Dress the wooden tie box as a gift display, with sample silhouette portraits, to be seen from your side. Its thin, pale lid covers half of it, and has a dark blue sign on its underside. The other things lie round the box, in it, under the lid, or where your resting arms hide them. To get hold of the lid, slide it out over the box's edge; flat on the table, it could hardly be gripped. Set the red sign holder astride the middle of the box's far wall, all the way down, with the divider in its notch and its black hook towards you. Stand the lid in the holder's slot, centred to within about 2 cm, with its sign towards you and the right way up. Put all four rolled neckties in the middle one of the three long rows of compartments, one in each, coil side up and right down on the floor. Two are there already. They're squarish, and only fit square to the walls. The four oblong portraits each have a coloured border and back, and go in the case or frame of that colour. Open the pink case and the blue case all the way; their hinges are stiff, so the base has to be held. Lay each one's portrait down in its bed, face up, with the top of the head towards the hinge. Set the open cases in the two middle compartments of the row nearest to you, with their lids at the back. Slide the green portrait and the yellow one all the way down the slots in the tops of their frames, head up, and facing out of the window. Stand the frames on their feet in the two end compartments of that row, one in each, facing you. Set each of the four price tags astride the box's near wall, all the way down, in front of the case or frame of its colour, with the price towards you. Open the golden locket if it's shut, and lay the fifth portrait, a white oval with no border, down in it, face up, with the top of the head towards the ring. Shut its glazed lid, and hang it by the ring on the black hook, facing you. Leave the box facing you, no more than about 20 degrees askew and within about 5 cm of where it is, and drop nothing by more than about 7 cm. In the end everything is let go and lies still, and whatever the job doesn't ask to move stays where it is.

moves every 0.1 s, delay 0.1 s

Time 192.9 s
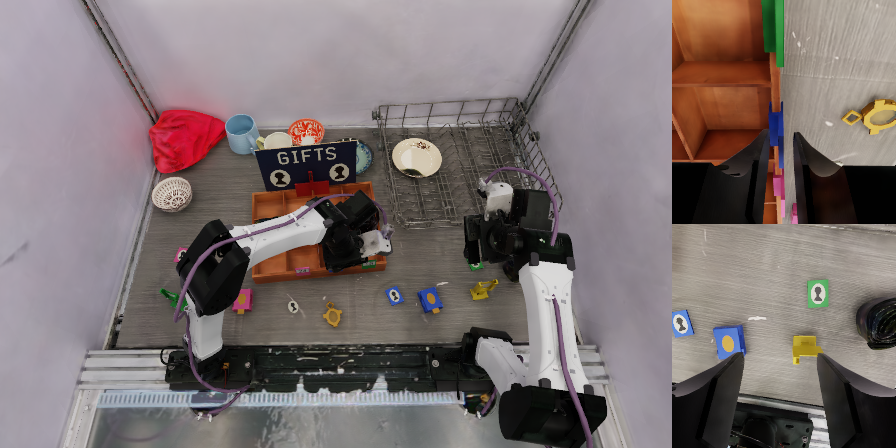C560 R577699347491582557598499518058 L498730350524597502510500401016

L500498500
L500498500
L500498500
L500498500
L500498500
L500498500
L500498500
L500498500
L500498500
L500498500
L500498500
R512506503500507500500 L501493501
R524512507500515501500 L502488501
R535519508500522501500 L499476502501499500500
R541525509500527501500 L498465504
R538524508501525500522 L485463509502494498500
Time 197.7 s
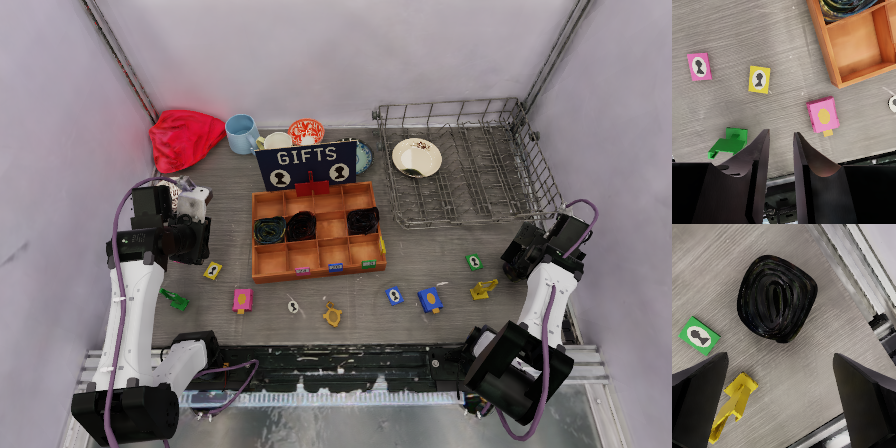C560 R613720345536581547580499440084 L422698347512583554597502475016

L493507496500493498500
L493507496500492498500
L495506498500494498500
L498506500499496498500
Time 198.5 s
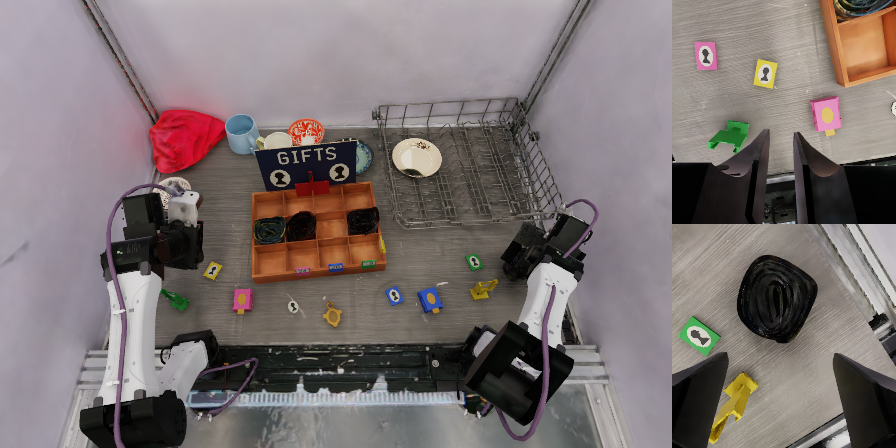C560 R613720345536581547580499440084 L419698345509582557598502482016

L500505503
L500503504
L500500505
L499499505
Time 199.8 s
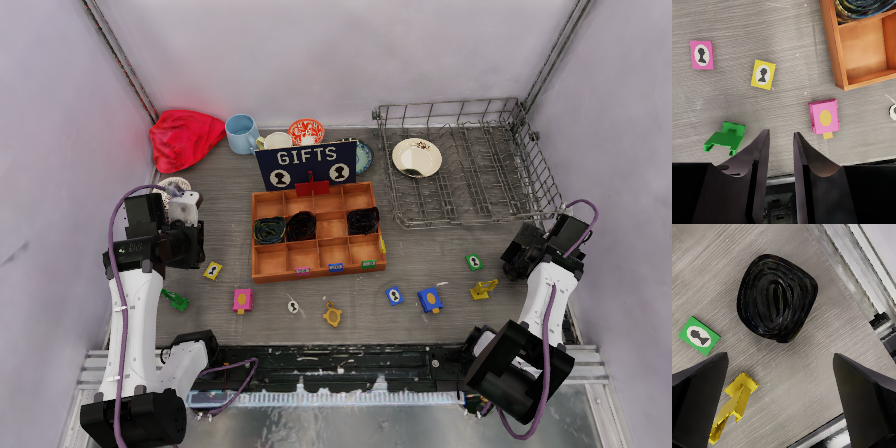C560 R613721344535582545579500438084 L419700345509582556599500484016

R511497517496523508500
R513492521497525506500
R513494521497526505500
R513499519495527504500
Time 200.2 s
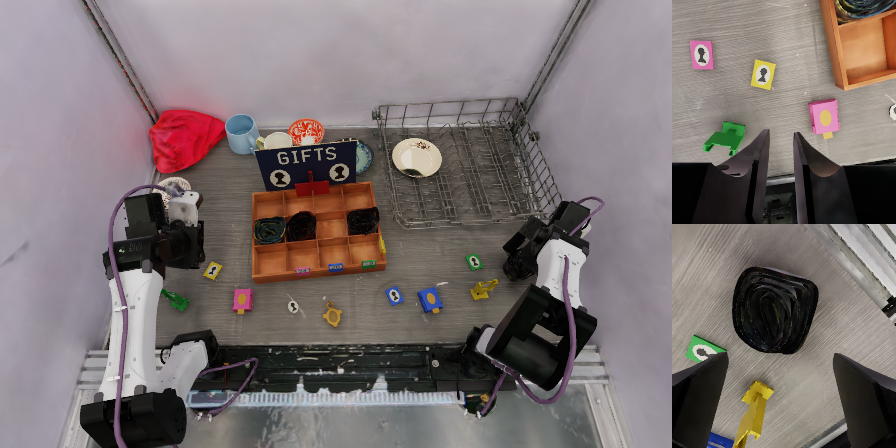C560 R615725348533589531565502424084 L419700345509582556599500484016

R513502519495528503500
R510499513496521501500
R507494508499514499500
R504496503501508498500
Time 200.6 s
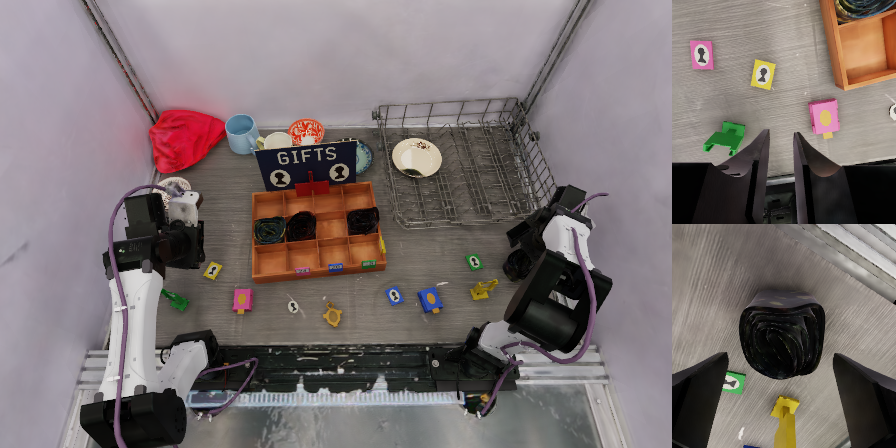C560 R618728353534592518548500412084 L419700345509582556599500484016

R504500503501505497500
R504505503501503497500
R503508503501502497500
R502511502
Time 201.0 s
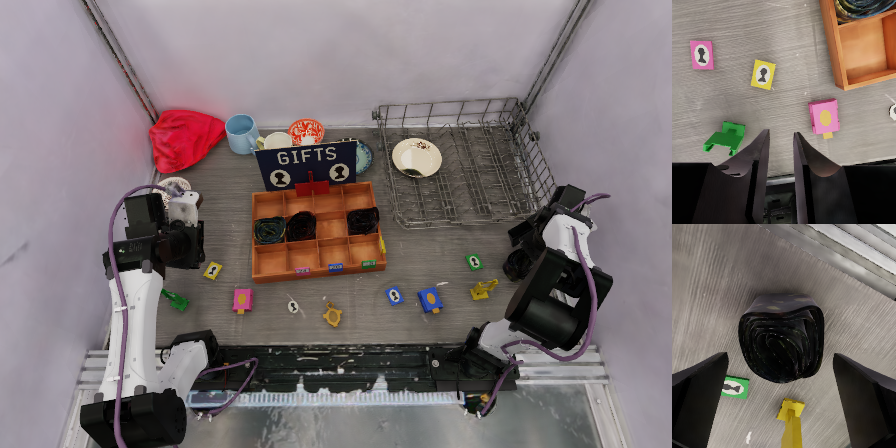C560 R618729353535592517544500410084 L419700345509582556599500484016

R502507502
R503505504
R503505504
R503508503
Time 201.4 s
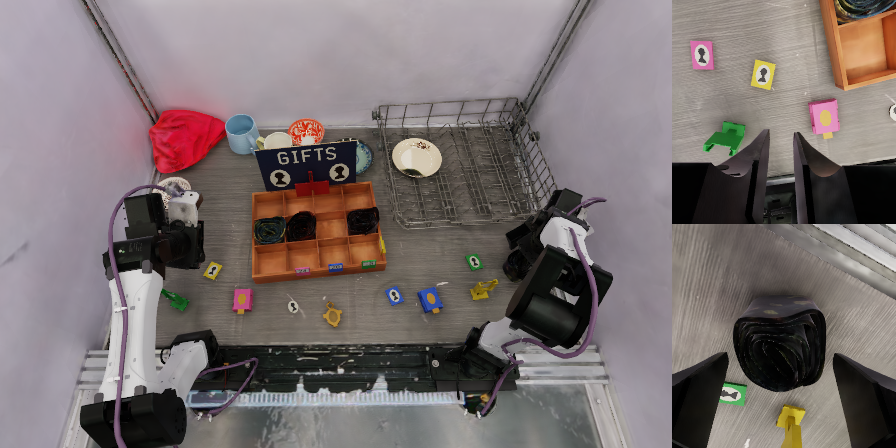C560 R618732353535592517543500410084 L419700345509582556599500484016

R502509502
R502506502
R503502503
R503499504
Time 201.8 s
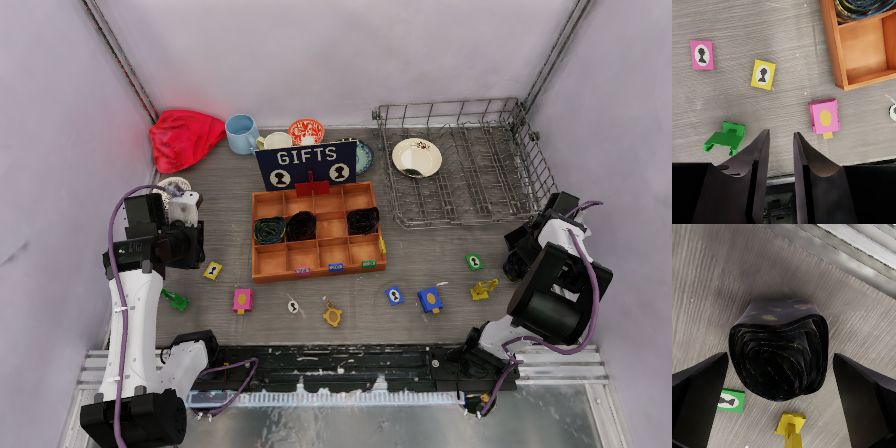C560 R618734353535592517543500410084 L419700345509582556599500484016

R502499503
R502499502
R502499502
R501500501
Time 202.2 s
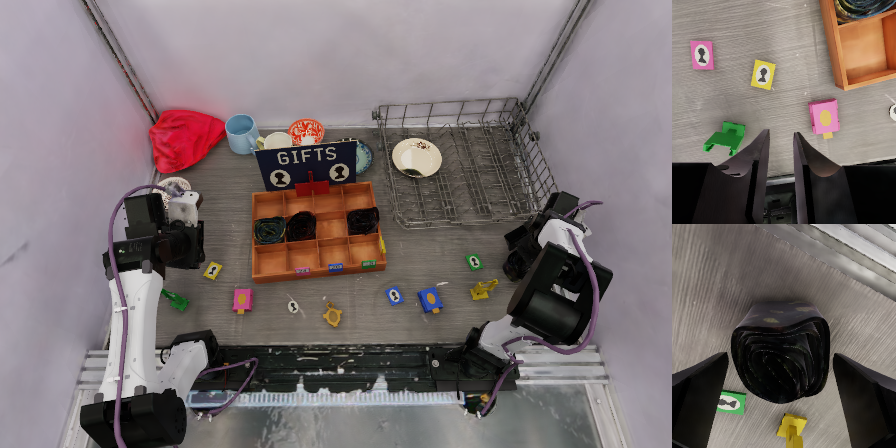C560 R618734353535592517543500410084 L419700345509582556599500484016

hold
hold
hold
hold
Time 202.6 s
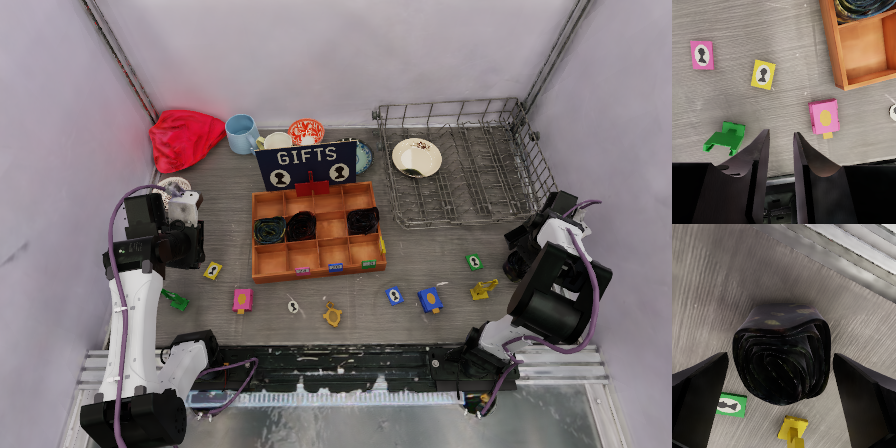C560 R619734354537591517543499410084 L419700345509582556599500484016

R500500500500500500494
R500500500500500501494
R500500500500500501487
R500500500500499501487
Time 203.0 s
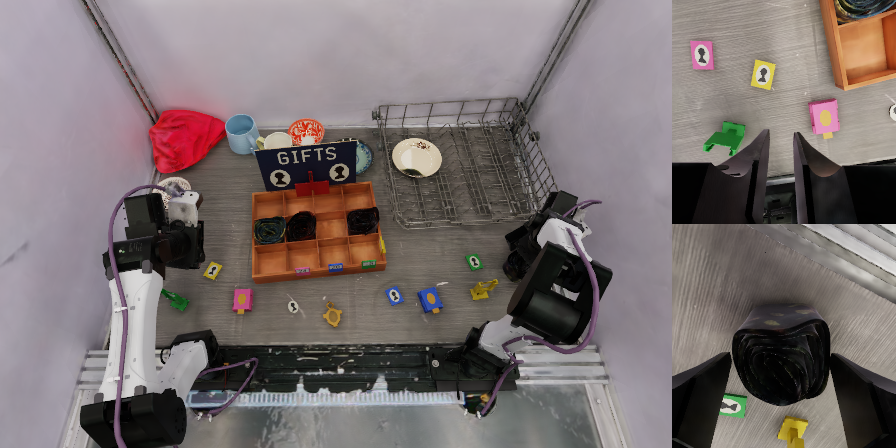C560 R619734354537591517543499410078 L419700345509582556599500484016

R500500500500499501487
R500499500500499500487
R500499500500500500487
R500499500500500500487
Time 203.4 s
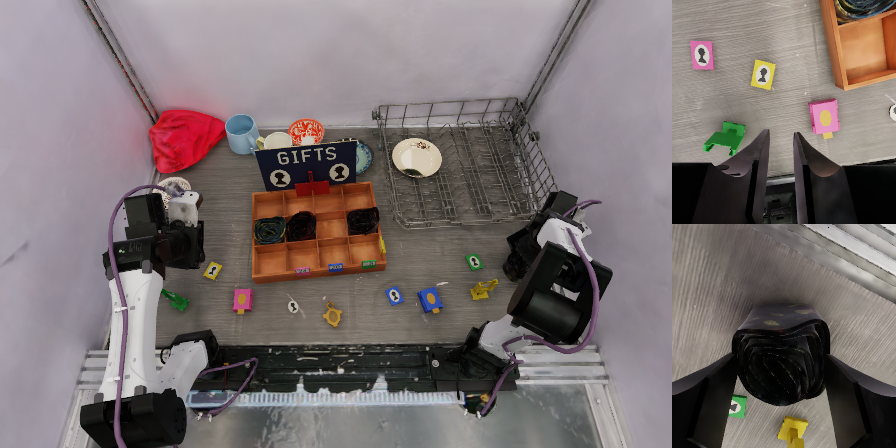C560 R619734354537591517543499410065 L419700345509582556599500484016

R500499500500500500487
R500499500500500500494
R500499500500500500494
R500499500500500500494
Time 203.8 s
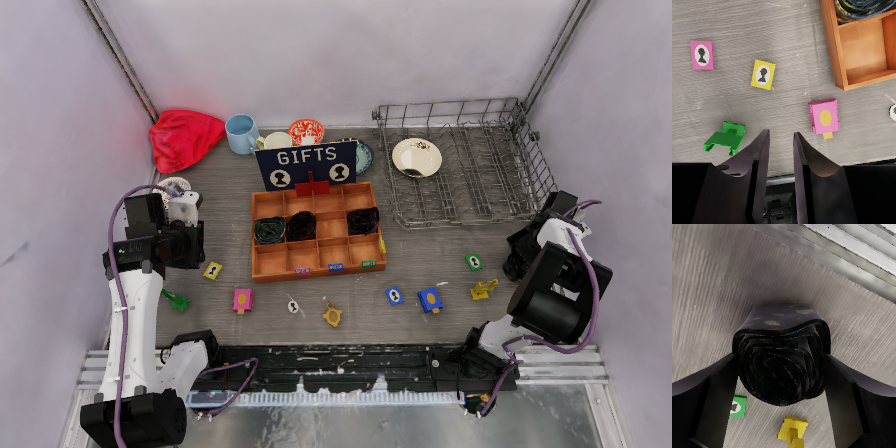C560 R619734354537591517543499410064 L419700345509582556599500484016

R500499500500500500504
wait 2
R500486499499498499500
R500473497497497497500
R502463494494494491500
R505456493492491484500
R507454489489488479500
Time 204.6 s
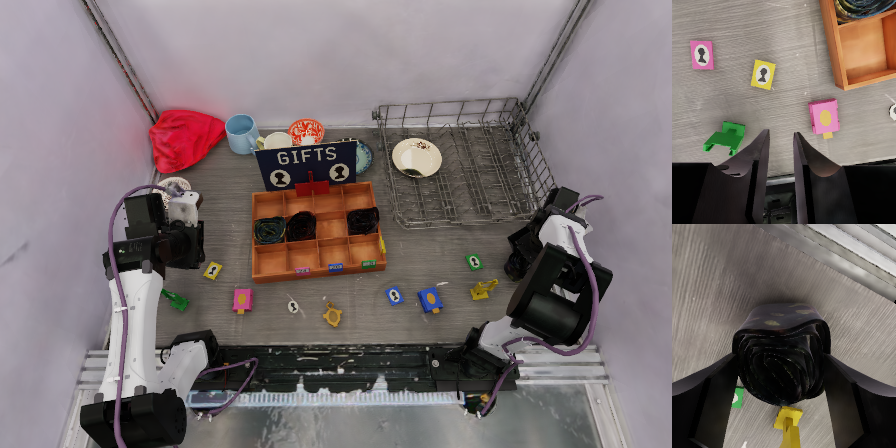C560 R618730353538591514545495411064 L419700345509582556599500484016

R508455485487488476500
R510454483485489475500
R511451482485489474500
R510446486487489474500
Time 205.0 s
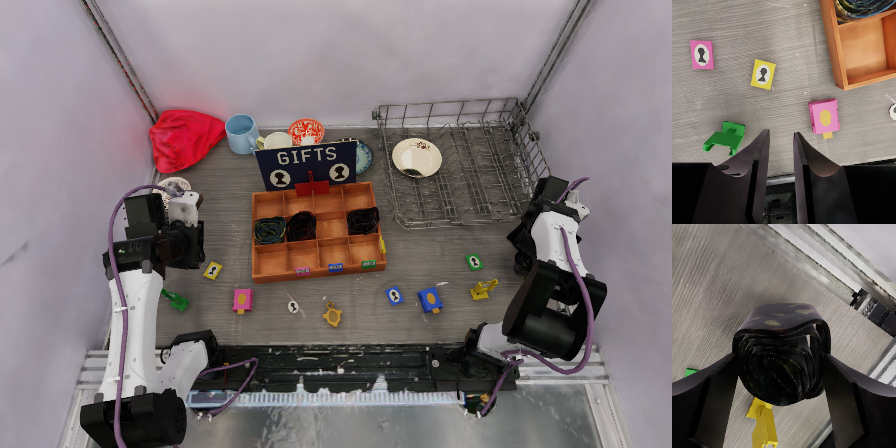C560 R618720350553584511554477419064 L419700345509582556599500484016

R508443488488488473500
R500442499491485475500
R494442508493483476500
R487450518497482482500
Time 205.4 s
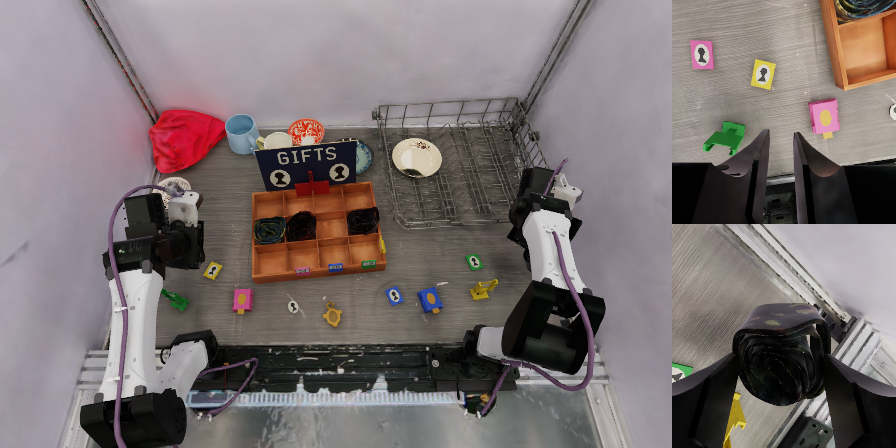C560 R617707350567573513559458431064 L419700345509582556599500484016

R483458523500483486500
R481465524502485490500
R478471527505485494500
R475475529506486497500
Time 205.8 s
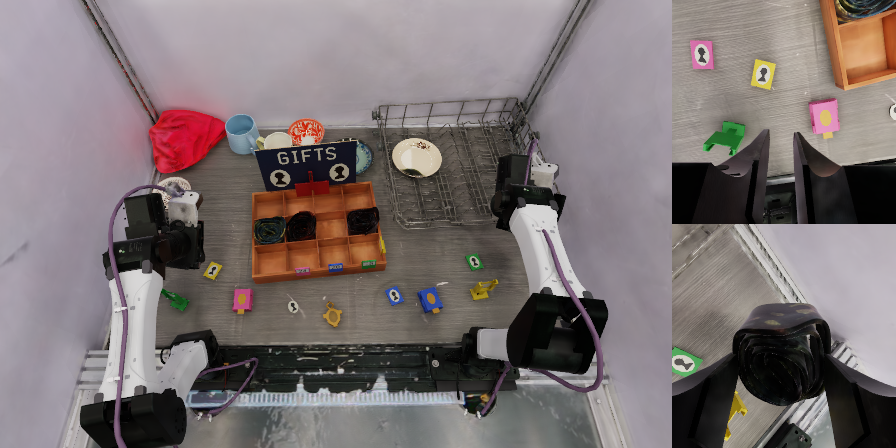C560 R610698358570566526567451444064 L419700345509582556599500484016

R473478532507486499500
R480483526507490500500
R476486528507489502500
R472488530507488504500
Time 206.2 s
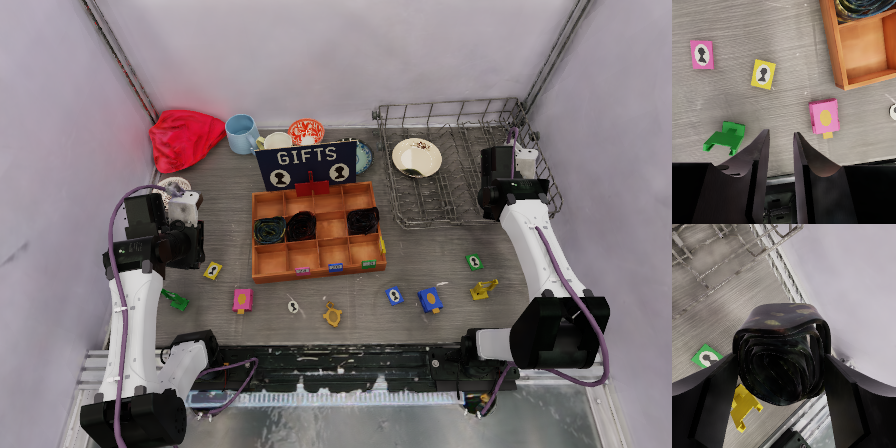C560 R603694364566565537574452452064 L419700345509582556599500484016

R463486536509485505500
R471487531509488504500
R469486530509488505500
R467485530509488506500
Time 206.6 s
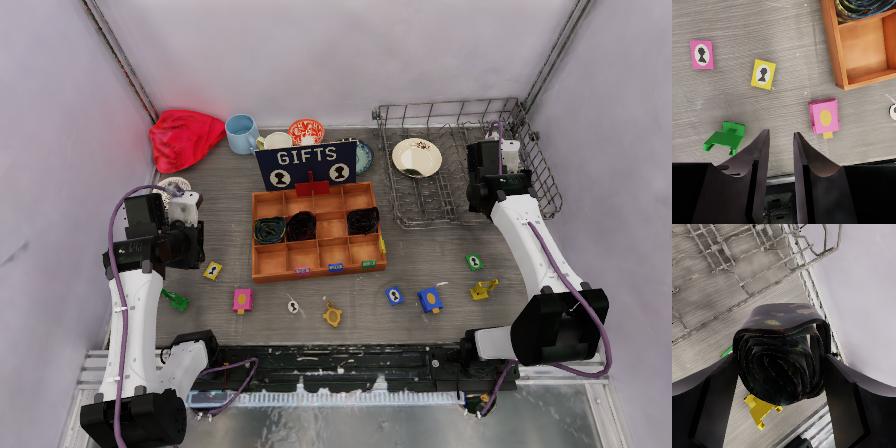C560 R594693371559566547581457460064 L419700345509582556599500484016

R458483534510485507500
R466485529509488505500
R465485526509488506500
R463484526509487506500
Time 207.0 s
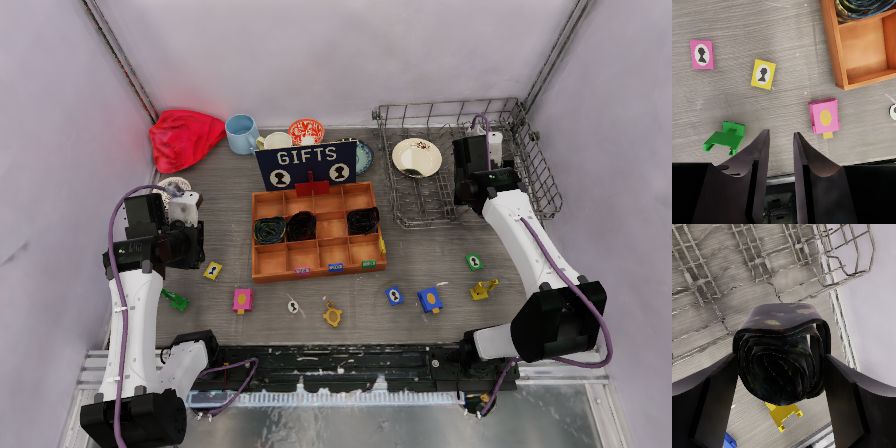C560 R585691377549567556587462468064 L419700345509582556599500484016

R455482529509485507500
R463483525509488506500
R462483523509488506500
R460483521509487507500
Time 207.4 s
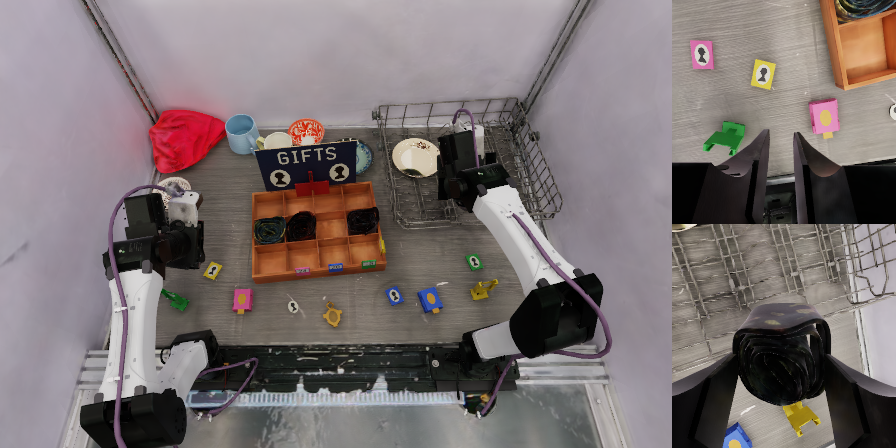C560 R575690381540567563592467477064 L419700345509582556599500484016

R452480523509485508500
R460481522509488507500
R459481520509488507500
R458481517509487507500
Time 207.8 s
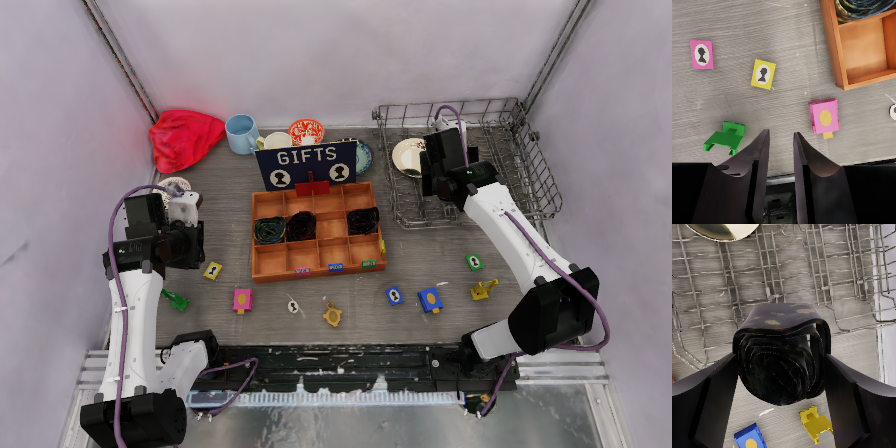C560 R564688385528567569595472488064 L419700345509582556599500484016

R450479518509484508500
R458479517509487507500
R457478515509487508500
R455478513508487508500
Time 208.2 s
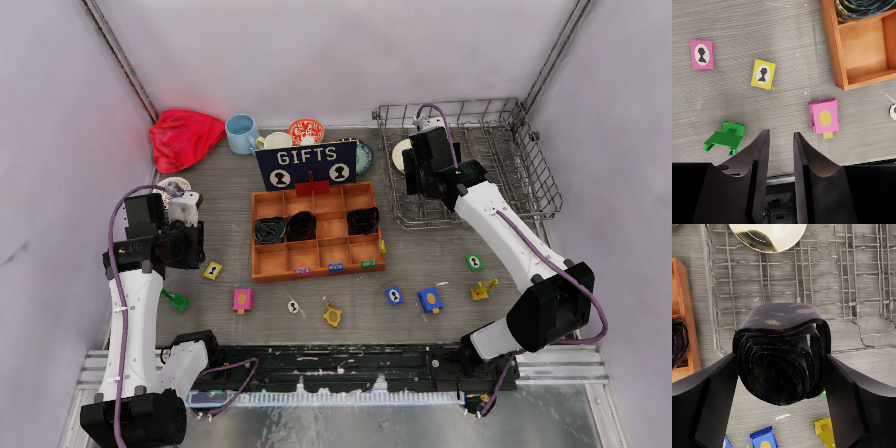C560 R553687387516566573597477499064 L419700345509582556599500484016

R447476512509485509500
R457478512508488508500
R456478510508488508500
R455477508508487508500
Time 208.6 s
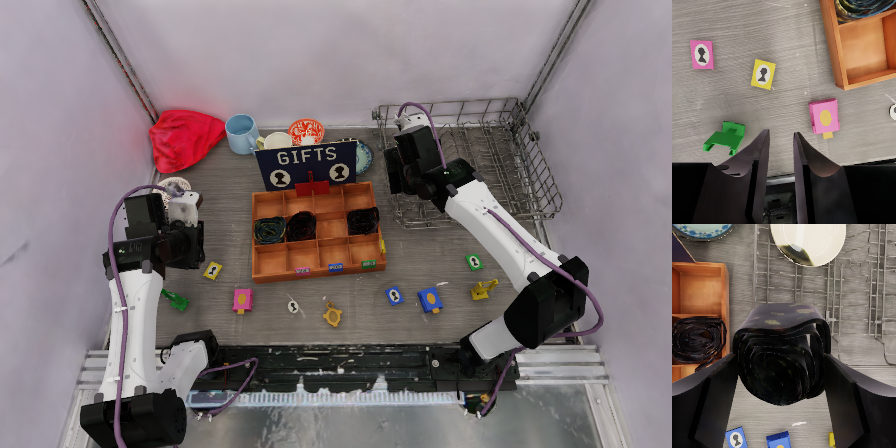C560 R541685388505565576598482510064 L419700345509582556599500484016

R447474507509485509500
R456476507508487509500
R456476505508487509500
R455475503508487509500
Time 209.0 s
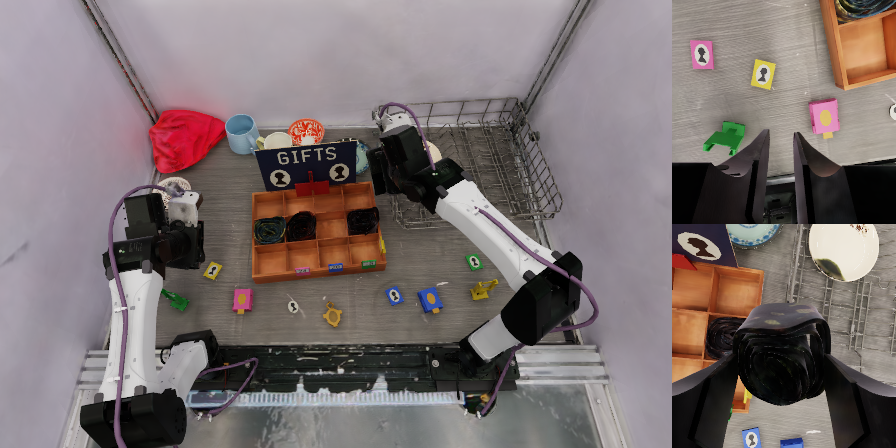C560 R530683387493564577597486521064 L419700345509582556599500484016

R446473500509484510500
R454474502508487509500
R455474501508487510500
R454474500507487510500
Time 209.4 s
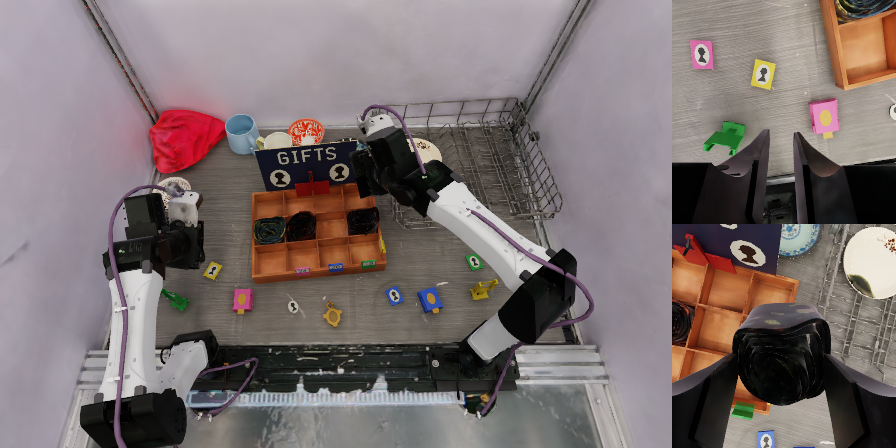C560 R519681385481562576594489532064 L419700345509582556599500484016

R447473496507485511500
R455474497507488510500
R454476496506488510500
R454478495504489510500
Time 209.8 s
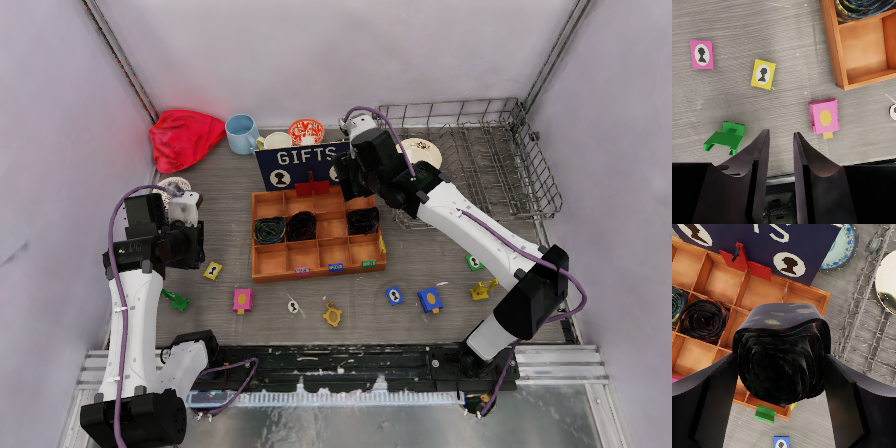C560 R508679383470560574590494542064 L419700345509582556599500484016

R446478492503487511500
R455480494503489510500
R457488493499492509500
R457495495496495509500
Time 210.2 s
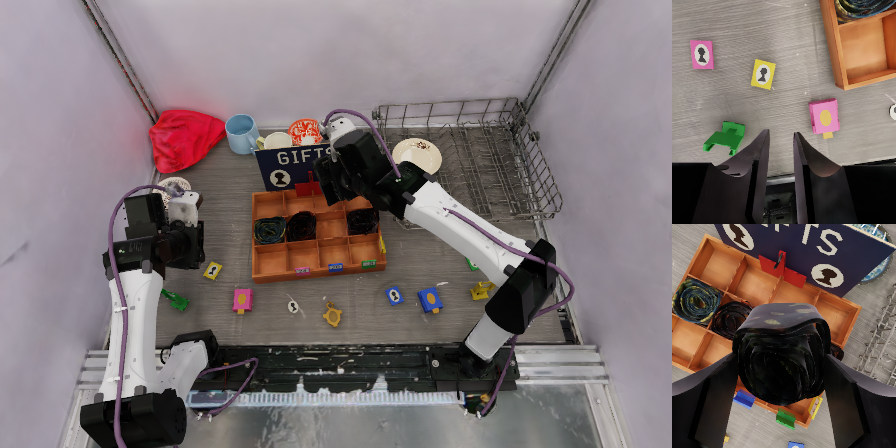C560 R497678380461560570586497551064 L419700345509582556599500484016

R452499494493496508500
R460515496487501505500
R472527500483506501500
R485521502486507501500
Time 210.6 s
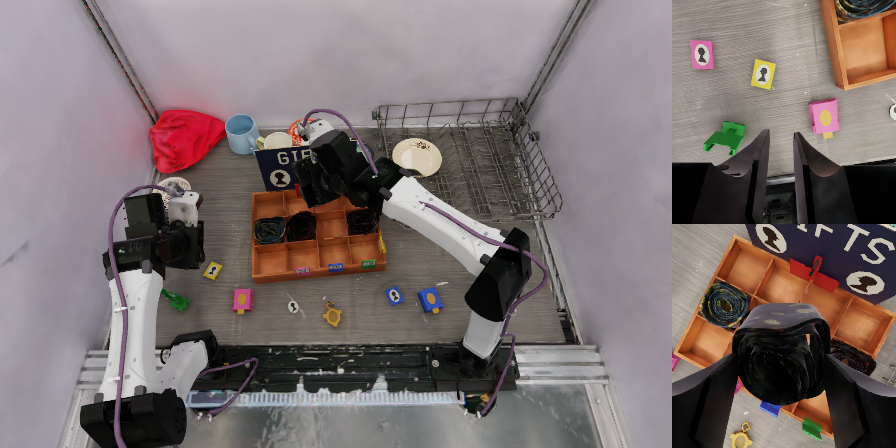C560 R486682380458564564585503553064 L419700345509582556599500484016

R497525504486511499500
R505526506486514498500
R504514507490512500500
R507520510489514498500
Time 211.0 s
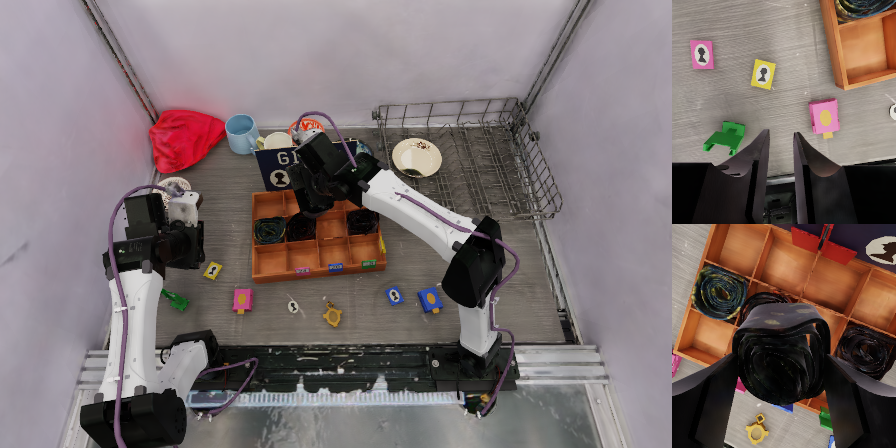C560 R484693380466576556589507545064 L419700345509582556599500484016

R513526511488517495500
R516530513487520493500
R518535513487521492500
R517526508490517493500
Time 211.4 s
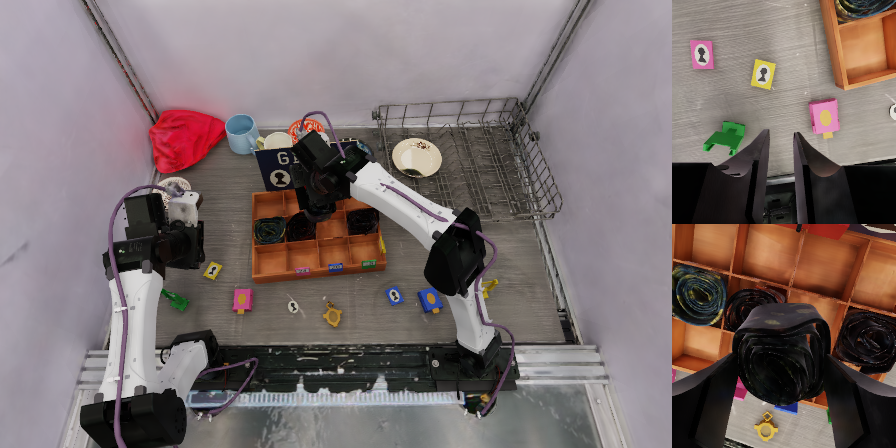C560 R486702383478584549595506531064 L419700345509582556599500484016

R517521505492515494500
R514513504495513496500
R511511505496512497500
R510510506497510497500
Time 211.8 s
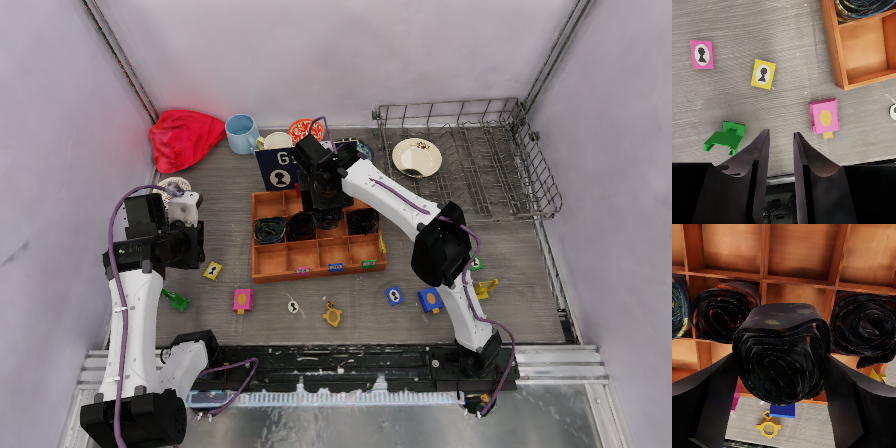C560 R490711383490590542598502518064 L419700345509582556599500484016

R507510506499508498500
R505508505500505499500
R504506505501504499500
R504508505501503499500
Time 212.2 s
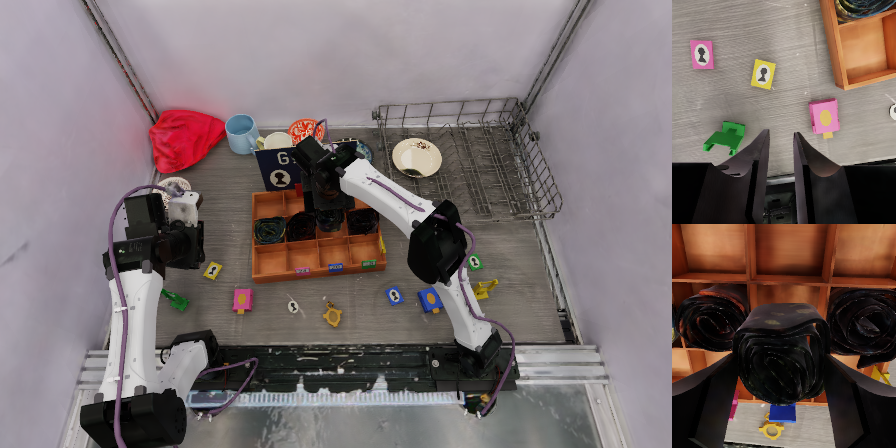C560 R492714384494592540599500513064 L419700345509582556599500484016

R504511505501503499500
R503514505501503499500
R502511506502503500500
R501507506502503500500
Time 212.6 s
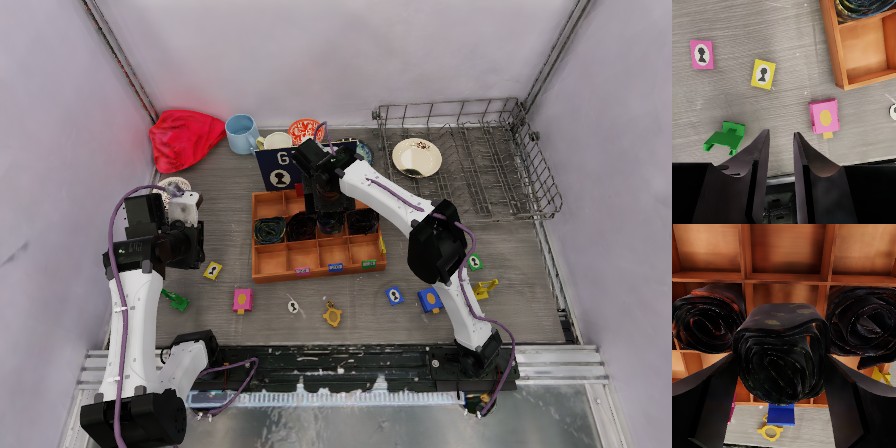C560 R492717383495592539599500513064 L419700345509582556599500484016

R501504507503503500500
R501502507503503500500
R501502506503502500500
R502502506502502500500
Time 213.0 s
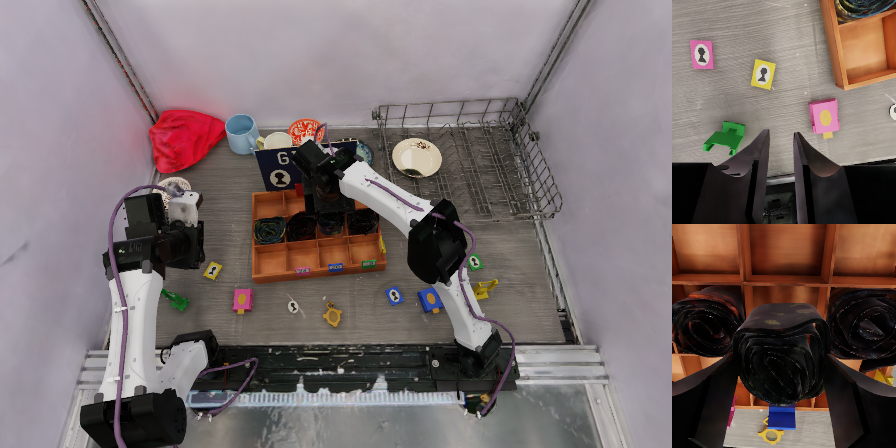C560 R492718383496592539599500512064 L419700345509582556599500484016

R502502505
R501500504
R501500502
hold
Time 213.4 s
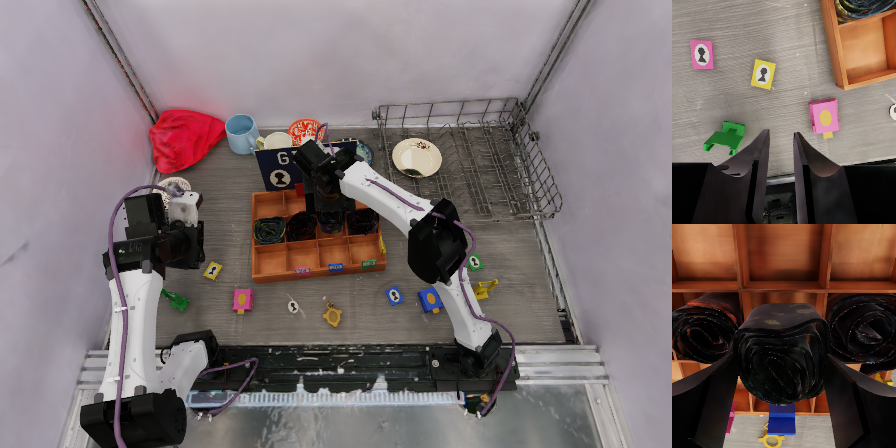C560 R493718385496591541599499510064 L419700345509582556599500484016

hold
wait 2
R500505499
R499510499499499500500
R499512500
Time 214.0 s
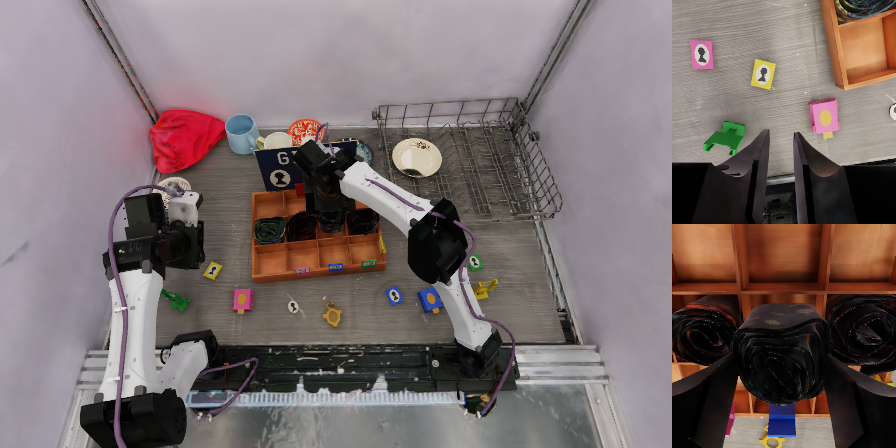C560 R493719385497591541599499510064 L419700345509582556599500484016

R498510501
R498510501
R498512501
R498515501
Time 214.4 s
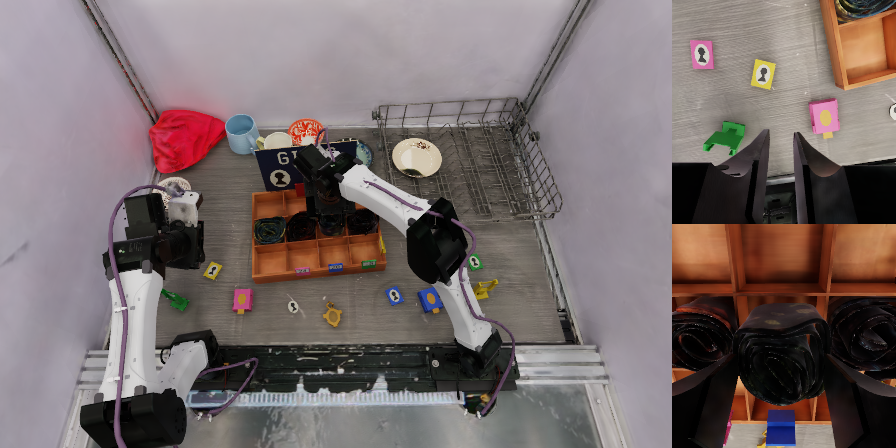C560 R493722385497592540599499510064 L419700345509582556599500484016

R497513502
R497512502
R497508502
R498508501
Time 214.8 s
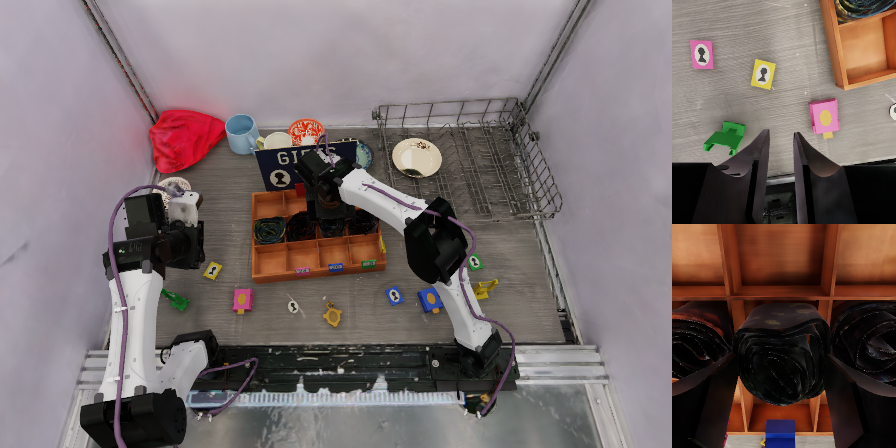C560 R493726384497592540599499510064 L419700345509582556599500484016

R498508502
R498510501
R498511501
R498509501
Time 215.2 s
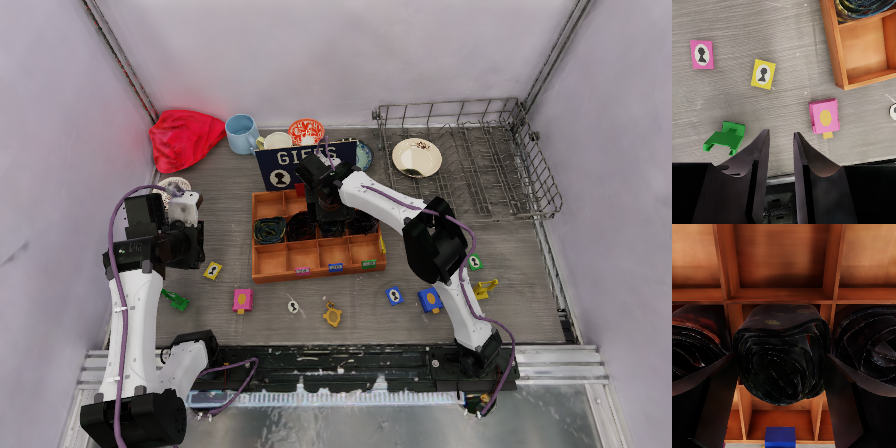C560 R493729385497591540599499510064 L419700345509582556599500484016

R498507501
R499504500
R499503500
R499502500
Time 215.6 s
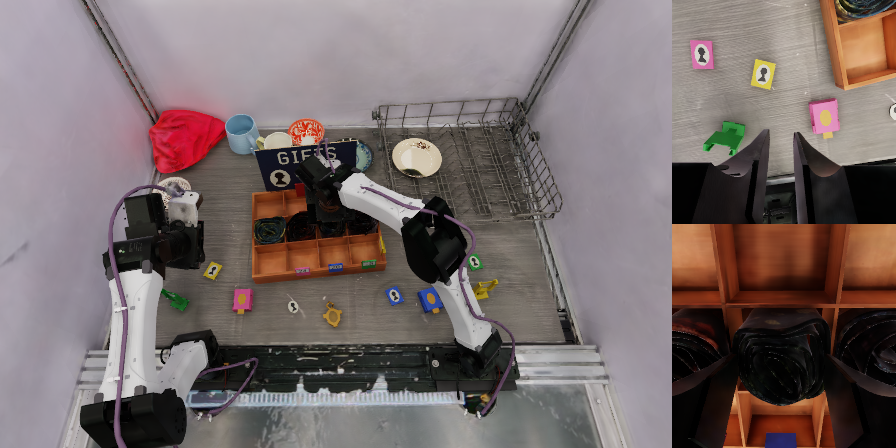C560 R493730385497591541599499510064 L419700345509582556599500484016

R499502500
hold
hold
hold
hold
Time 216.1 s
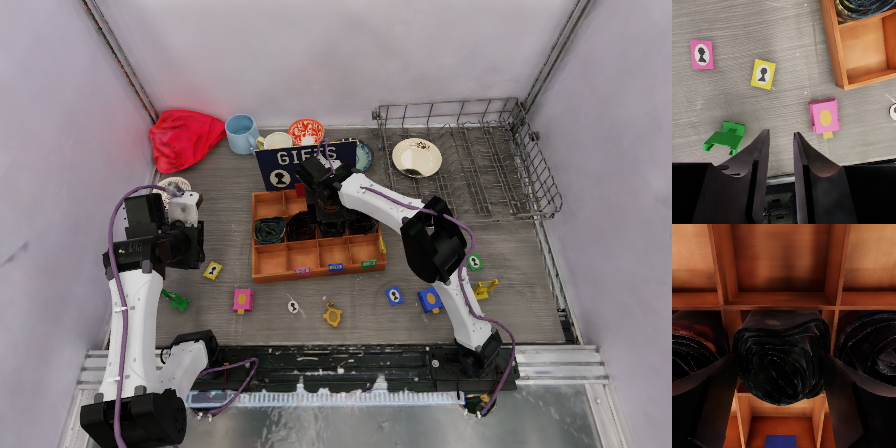C560 R493731385497591541600499510064 L419700345509582556599500484016

hold
hold
hold
R499499500500499500514
R499499500500499500514
